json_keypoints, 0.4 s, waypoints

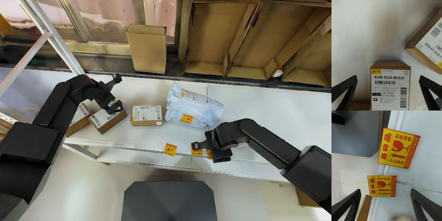R 382 -177 29, -2 1 -100, 99 13 -2, 77. L 579 250 99, 23 -26 -94, -74 -67 0, 99. Base. Camera 218 24 651, 50 0 -87, -1 -100 0
{"right": {"points": [384.7, -177.8, 149.3, 333.8, -183.2, 30.4, 430.4, -170.3, 28.4]}, "left": {"points": [551.0, 280.4, 211.2, 534.9, 209.5, 98.6, 623.2, 290.0, 98.6]}, "base": [0.0, 0.0, 0.000]}

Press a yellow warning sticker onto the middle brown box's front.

{"right": {"points": [386.0, -182.4, 137.7, 337.0, -188.0, 18.0, 433.1, -174.9, 17.4]}, "left": {"points": [549.8, 281.3, 201.0, 532.7, 211.7, 87.7, 621.7, 291.4, 88.3]}, "base": [-0.2, 0.1, 0.000]}
